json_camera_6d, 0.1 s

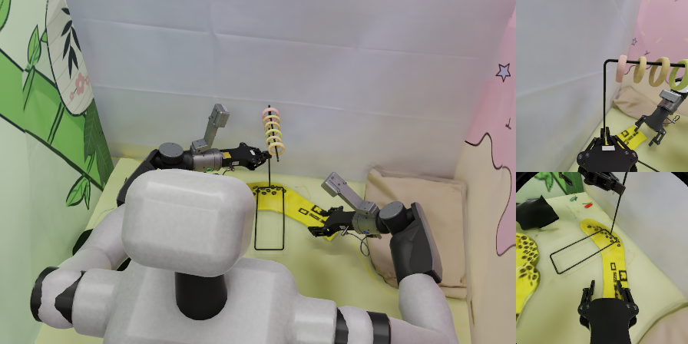R 161 130 1461, -59 9 80, 60 -61 52, 52. L 25 -45 1464, 90 -9 42, 38 60 -70, 4. Camera 1241, 0 -65 -76
{"right": {"position": [0.161, 0.130, 1.461], "rotation": [-0.533, -0.788, -0.308, 0.602, -0.609, 0.516], "gripper": 0.052}, "left": {"position": [0.025, -0.045, 1.464], "rotation": [0.193, -0.794, -0.576, 0.385, 0.602, -0.700], "gripper": 0.004}}

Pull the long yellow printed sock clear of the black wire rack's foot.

{"right": {"position": [0.155, 0.129, 1.469], "rotation": [-0.532, -0.788, -0.309, 0.603, -0.609, 0.515], "gripper": 0.052}, "left": {"position": [0.025, -0.046, 1.464], "rotation": [0.193, -0.794, -0.576, 0.384, 0.602, -0.700], "gripper": 0.000}}
